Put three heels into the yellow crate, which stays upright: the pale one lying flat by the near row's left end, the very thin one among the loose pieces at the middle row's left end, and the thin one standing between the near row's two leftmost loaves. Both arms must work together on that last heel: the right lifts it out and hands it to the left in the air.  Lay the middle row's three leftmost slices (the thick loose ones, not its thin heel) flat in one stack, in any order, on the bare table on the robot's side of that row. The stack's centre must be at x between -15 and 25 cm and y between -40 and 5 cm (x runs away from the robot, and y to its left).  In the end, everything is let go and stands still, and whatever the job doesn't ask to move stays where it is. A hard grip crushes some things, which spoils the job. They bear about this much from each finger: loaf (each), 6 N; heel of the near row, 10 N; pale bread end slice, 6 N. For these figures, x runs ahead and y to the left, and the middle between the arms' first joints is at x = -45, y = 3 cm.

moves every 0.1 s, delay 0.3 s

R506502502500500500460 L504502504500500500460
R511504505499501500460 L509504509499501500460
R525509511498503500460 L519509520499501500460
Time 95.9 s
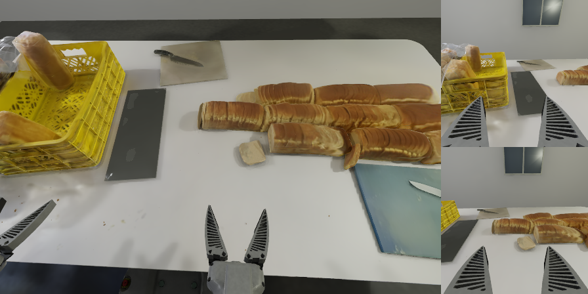C559 R510622280505536593600502494119e481574121 L380620285504534594600502495118e370570123

R536511517498503501470 L528511529499502500465
R547515523498504501478e518550530 L536515539498503500474
R553517527498505501495e524553537 L541517545498503501492
R555517529498505500500 L543515549499503501500
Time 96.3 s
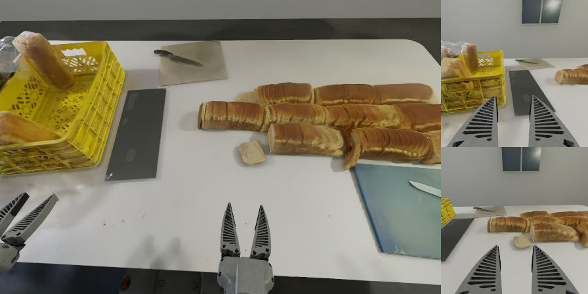C559 R519625283508539592600501491050e483583126 L387624291505536593600501494049e370582130

R555516529497505501500 L542515549499503501500
R555516529497505501500 L542515550499503501500
R555515530498505501500 L542515550498502500500
R555516530498505501500 L542515549498502500500
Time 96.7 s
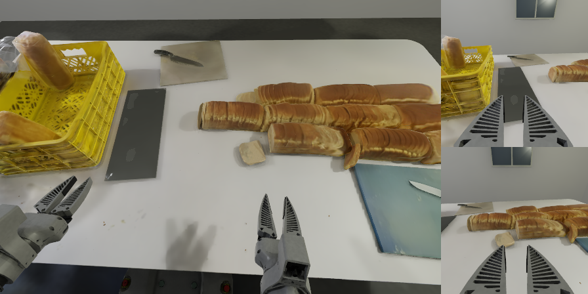C559 R542633291514543589599502483044e493601140 L405632307509540591599502489039e372604151

R556516530497505501500 L542515549499502500500
R557516530497504501500 L542516549498503500500
R557515530498504500500 L543516549498503500500
R557515529498505500500 L544515549498502501500
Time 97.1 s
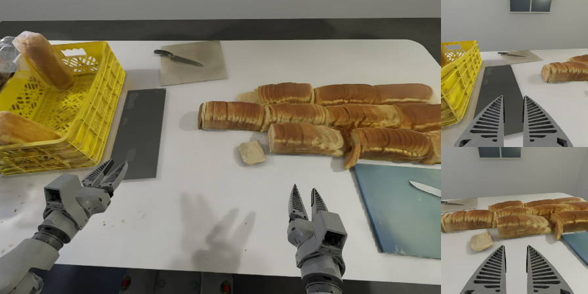C559 R563640299520547586597502477044e503612155 L421639322512543590599501486039e379617172

R559515528497505500500 L545515549498502501500
R560515528497505500500 L545513550499503500500e515498559
R561514528497506500500 L545512549499503499500e511494560
R553511526498505500500 L545512549499503500500
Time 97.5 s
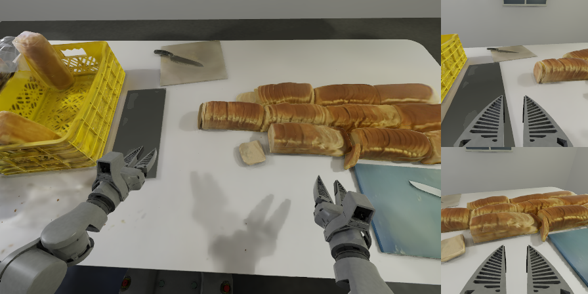C559 R588649310525552582595502470044e517616175 L441649341515548587598502482039e390621196

R543508525499503500500 L546511550499503500500
R529505518499502500500 L542509544499503500500
R519501512 L535507539e507479552
R507499507 L524503527500501499500e499483540
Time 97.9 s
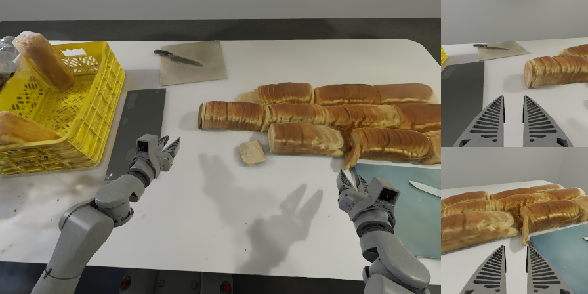C559 R608656317530555578593501464044e526615188 L457657356518550585598501479039e395618215

R502499504 L512499520
R498499503 L504498511
R498499502 L503497504
R498499502 L501497501
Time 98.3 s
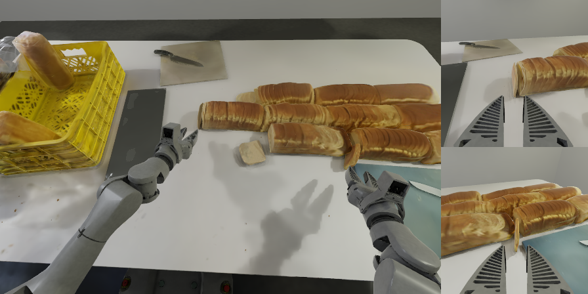C559 R615657320531556577592501462044e530614195 L470661368520551583597501477039e400612231

R498499502 L501498501
R499500502 L501498501
L501498501
hold
hold
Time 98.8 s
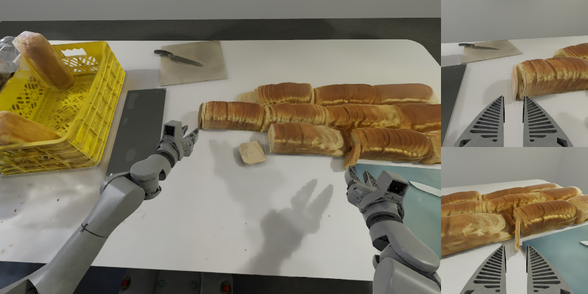C559 R614657320531556577593501462044e530614195 L470660370520551584597501476039e400611234

hold
R503501505500501500479 L502502505500500500480
R506502510500501500479 L504504510500500500480
R509501515500501500490 L506506516500500500489
R511501517 L506507521e498482529
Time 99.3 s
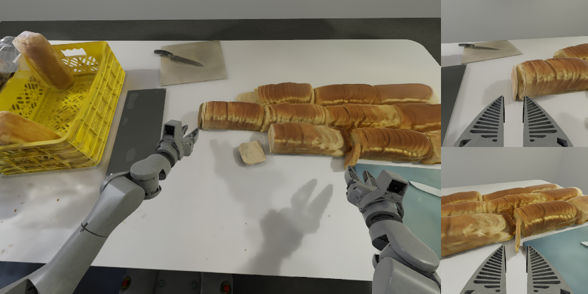C559 R614657321531556577593501462038e530613195 L471660370520551584597501476034e400610235

R511501518 L505506521e496480531
R510502517 L498503522
R508502516 L498502519
R507503514 L502501516
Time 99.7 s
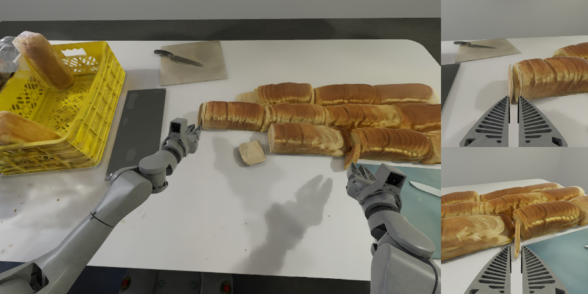C559 R617659326531556577592501462021e532612201 L474664375521552583597500476017e401606242

R506503514 L501501514500500500494
R506504514 L500501513500500500494e499482519
R506503514501501500493 L499500509500500499485e496486515
R507503513501501500493 L492498509501499501489
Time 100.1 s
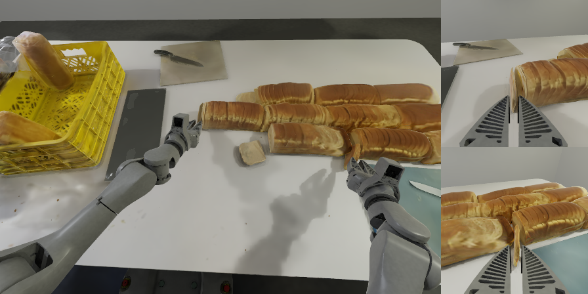C559 R620661332531556577592501462021e533610208 L474665382520551584597501476016e401600250

R505502510 L493500506
R505500507 L497500503
R503499504500500500494
R501499501500500500494
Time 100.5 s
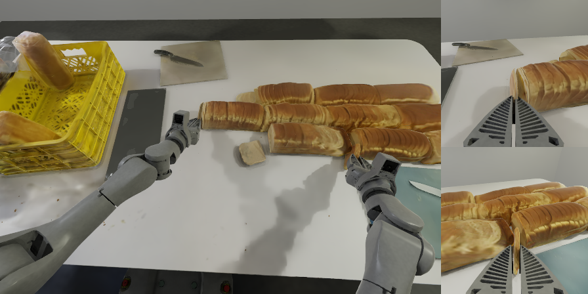C559 R622663336532556577592501461014e534609213 L474666385520551584597501477001e401595254

hold
hold
hold
hold
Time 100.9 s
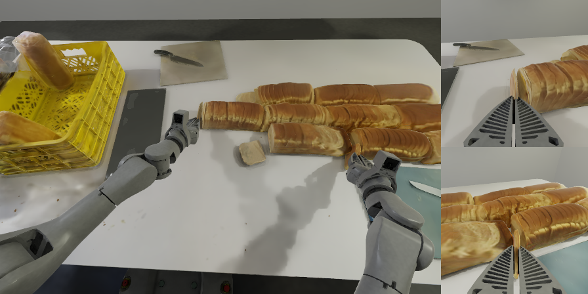C559 R623663338532556577592501461007e534608215 L474666385519551584597501477001e401595255

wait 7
R500496498 L497496498
R499491496 L495492496
R499485493 L490492492
R499483491 L488491490
R497477487 L487490490
R495472484 L487491490e482509494
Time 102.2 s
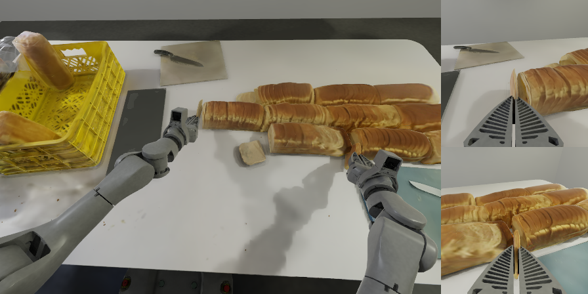C559 R622660337531556577592501461007e535608213 L473662385520550584597501476001e399597253

R494468481 L487490490e482507495
R493467479 L486489492
R493467479 L489491492
R493468480 L490494492
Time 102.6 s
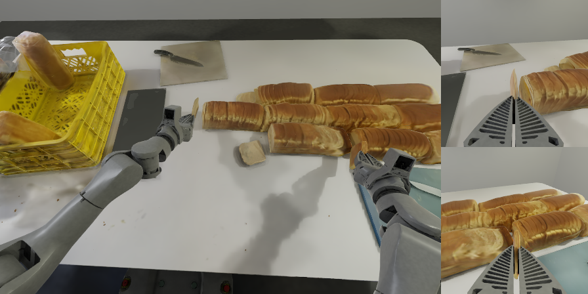C559 R620650332532555577592502461007e535609208 L469656382520550584597500477001e394601250

R495476485 L494499495
R497484490 L497503497
R499493495 L498504498
R501497498 L498504498
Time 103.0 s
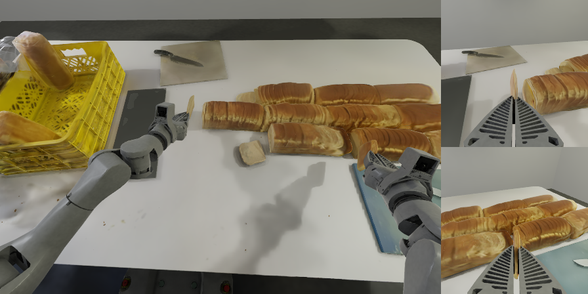C559 R617636324532556577592501461007e536609202 L465651380520550584597501476001e390604248

R502499499 L498504498
R502499499 L498504498
L499503499
hold
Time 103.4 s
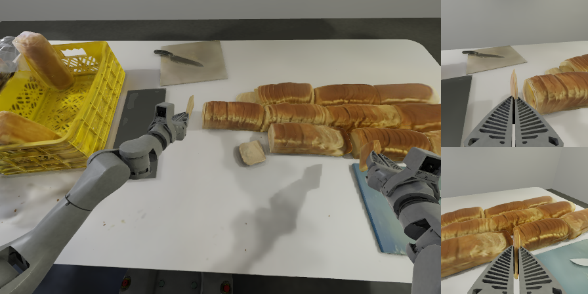C559 R616634323531556577592501461007e537609201 L465651380520550584597501476001e390604248

hold
R493499500500498498500 L493497499500502502500
R485499501501495496500 L487493499500503505500
R468499502503489491500 L472483499501507513500
R453502503504485488500 L461475500501511519500
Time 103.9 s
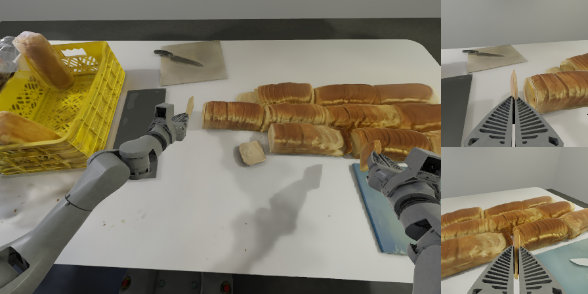C559 R616634323532556577592501461007e537610200 L464651380520551584597502476001e388604248

R445504501504482486500 L446466502502513524500
R443504500504481486500 L437461502503514527500
R442504500504481485500 L433459503504515528500
R442504501504481485500 L430458504504515528500
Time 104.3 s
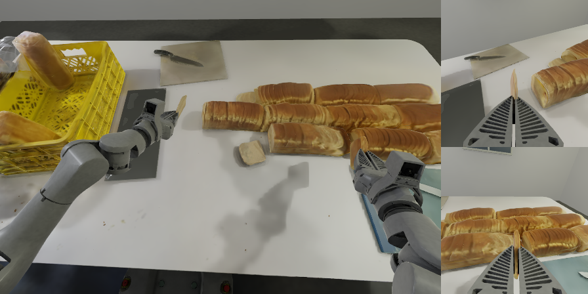C559 R604632324527548583596490475007e534611189 L453646379520554582592519465001e378600251

R442503501504481486500 L428457505504514529500
R442502501504481486500 L427454506504513529500
R441501501504481486500 L428452506504513528500
R441501501504481486500 L427449507505514528500
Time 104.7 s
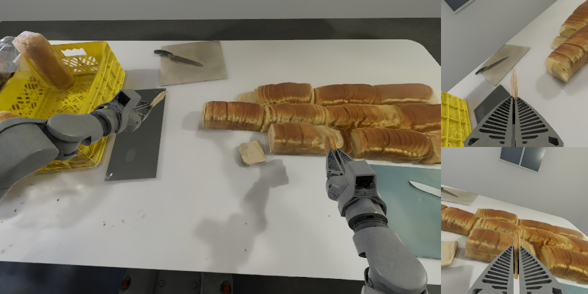C559 R583633326514539591596471498007e531611175 L431633378518558580568551448001e356584258

R441502500505481486500 L429451509505513525500
R442502500505481485500 L430453511504512522500
R442502500504481485500 L430464511502510517500
R442501501504481486500 L430473512500508513500
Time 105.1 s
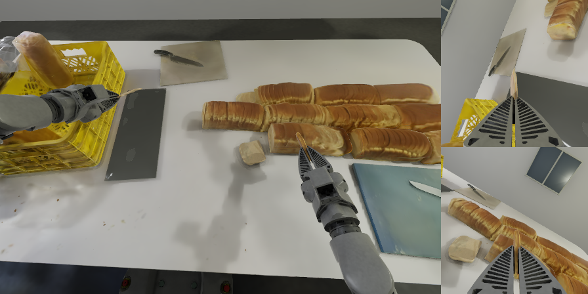C559 R561632327498533594586452519007e532608168 L405621378511561579532573439001e337558259

R442502501504480486500 L427486513497505509500
R442501501504480485500 L427494513496504507500
R442498502505481485500 L429499512496503506500e492497486
R442498502505481486500 L433504511496503505500e496501492
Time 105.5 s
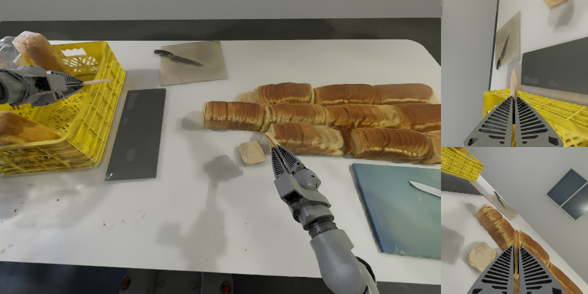C559 R537633328478530593564433537007e536606167 L375611383508563577505577436001e326541249

R443498502505481486500 L446520508495503504500
R444497502506481485500 L456527508496503504500
R445497502506481486500 L474537508498502503500
R448496503505482487500 L486546508
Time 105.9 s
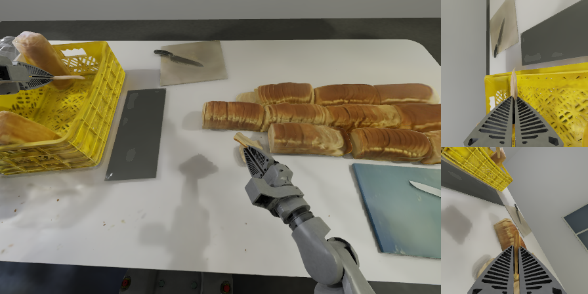C559 R518634330463531588542422546007e540604172 L352611389507567574498574433001e323539246

R462496503504487490500 L496555507
R474496502503491493500 L500558507
R485498500501495496500 L502558506
R493499499501497498500 L503557506e519530518
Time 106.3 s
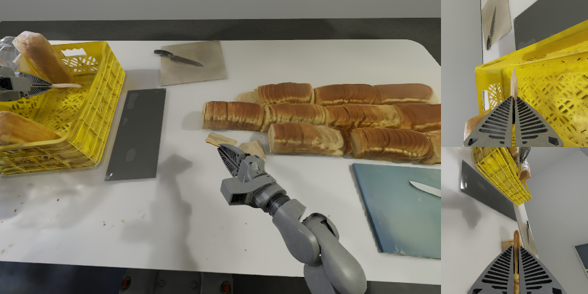C559 R499633331450534579516414548007e545602180 L341625393506568573495573432001e326543250

R496501499 L503549504e518527516
R497502499 L505546501
R496501499 L504532501
R496501498 L504522501
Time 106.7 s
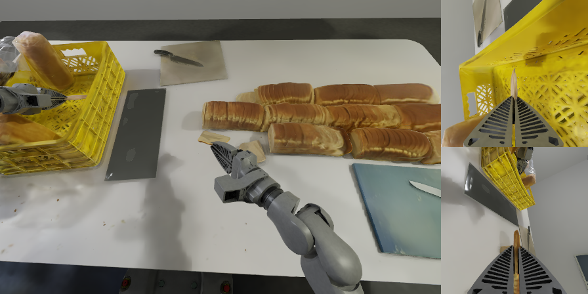C559 R495633332447535577509412547007e546602183 L340647397505568573495573432001e333553257

R497501499 L504512500
R498501499 L503506499
L502503499
L502503499
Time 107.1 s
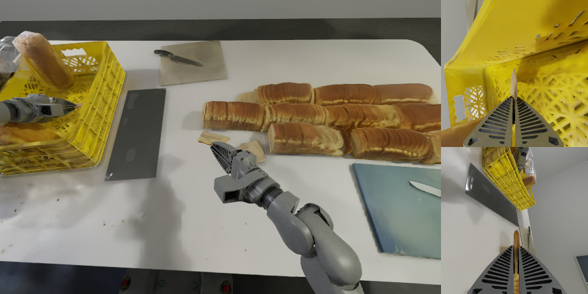C559 R494633332447535577509412547007e546602183 L341655398506569573495573432001e337557260

L502503499
L502503499
hold
hold
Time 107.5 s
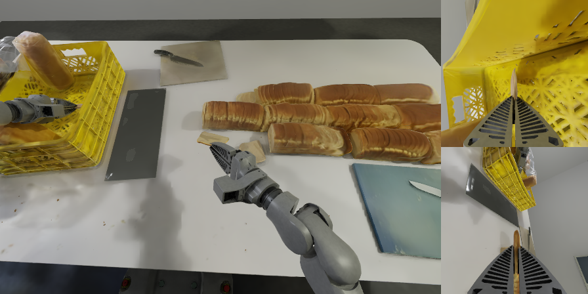C559 R494633331446535576509412547007e546602183 L341656398506569573495573432001e338558260

hold
hold
L500503497499501500540
L501506493499501500540
L501509490500500500540
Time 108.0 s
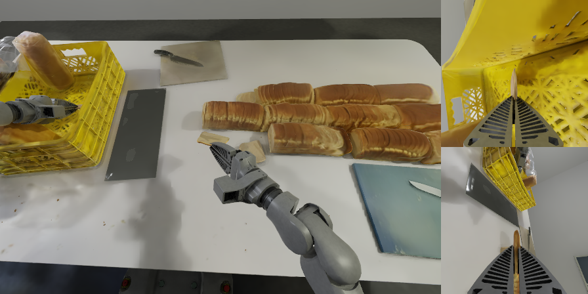C559 R494633331446535576509412547007e546602183 L342656397506569572494573431001e338558260

L500511489500499500537
L498510488499499500528
L498506489500499500514
L498491488500499500505
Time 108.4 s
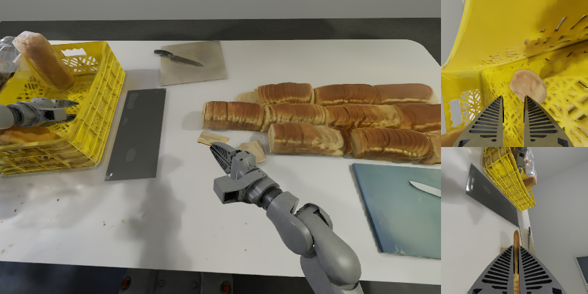C559 R494633331446535576509412547007e546602183 L343659395507569572493572431049e336558259

L499478486
L497459489
L496446492
L496434495
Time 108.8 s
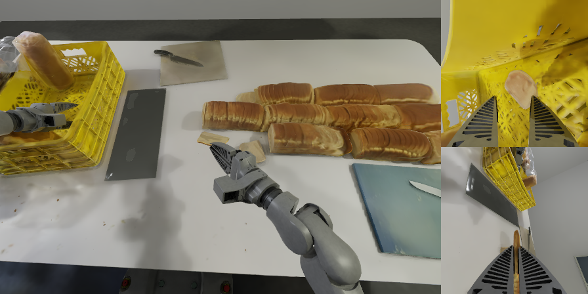C559 R494633331446535576509412547007e546602183 L343659390507570572493572431068e332557255

L496429496
L502432497e487482480
L509438495502500499500e489487481
L523463487502502499463
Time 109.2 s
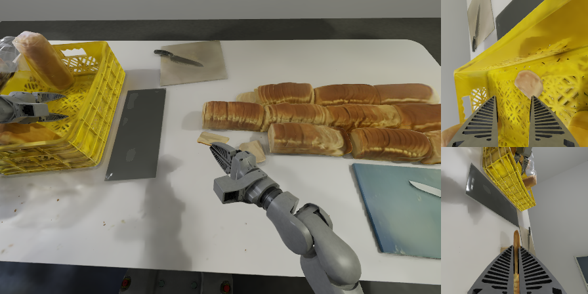C559 R494633331446535576509412547007e546602183 L343639386507570571493571430068e325549247

L532472485503503498463
L546482483504504497478
L555490482505504497500
L561499479505505496500
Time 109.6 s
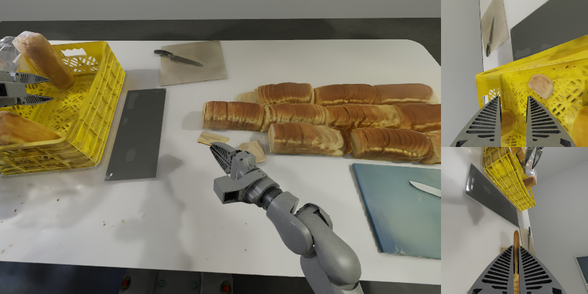C559 R494633331446535576509412547007e546602183 L350618383509568573492574433041e320543241

L563501478505506496500e498514493
L562503477504507496500e499517495
L564515473502508496500
L564513474502508495500
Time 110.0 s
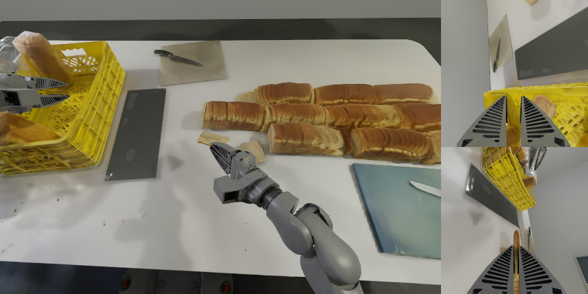C559 R494633331446535576508412547007e546602183 L372613376518561577491579440028e319544237

L563507477503508494500
L563510475502510494500
L562513474502511494500e504525501
L564513473502512493500e505529501
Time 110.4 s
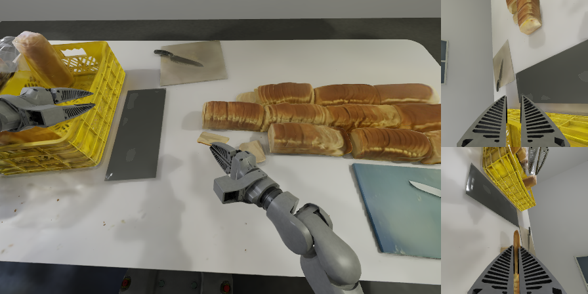C559 R494633331446535576508412547007e546602183 L397615366531555577490583445028e319550236

L566520469500512492500
L566516470500512492500
L565512472500512493500
L564511473501512493500
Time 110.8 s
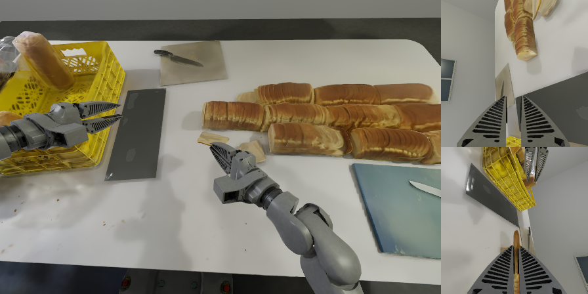C559 R494633331446535576508412547007e546602183 L421619355546549573490585449028e321558237

L563511474501512493500e516532507
L564512474501512493500e518534507
L565513473500512492500
L558511475500511493500
